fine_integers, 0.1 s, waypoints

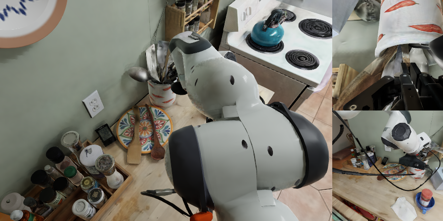R 581 -479 219, 74 -12 -66, 11 99 -6, 10. Camera 149 54 866, 39 -44 -81, -75 -66 0
58106,-47916,21873,963,22963,-1257,1026

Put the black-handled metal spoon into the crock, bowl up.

57979,-48120,22006,971,22912,-1344,31
